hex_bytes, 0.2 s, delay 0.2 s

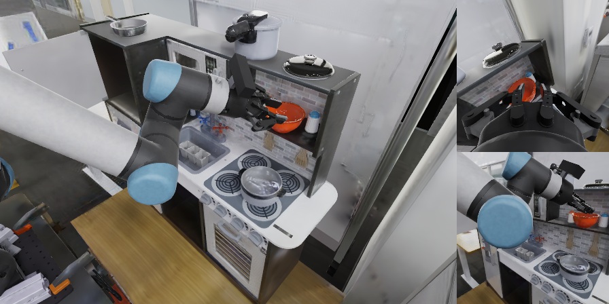R 115 323 545, 85 42 33, 19 35 -92, 38. Camera 628, 0 64 77, 100 0 0

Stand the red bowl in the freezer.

8008008008008008008DC
